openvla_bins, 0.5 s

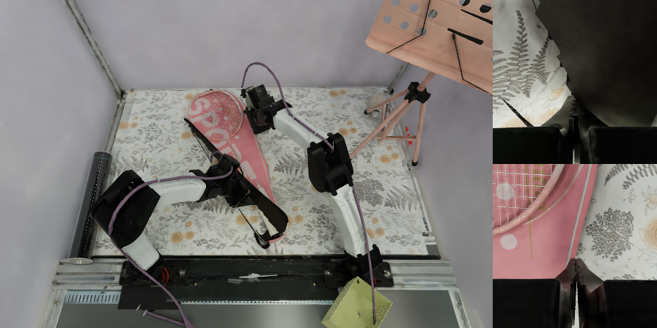R 35 -132 1129, -26 -5 96, 89 -41 21, 0. L 18 121 1002, 55 19 81, 71 -62 -33, 0. Camera 955, -3 -51 -86

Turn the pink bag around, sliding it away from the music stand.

116 128 128 135 123 118 0 130 128 128 127 121 116 1
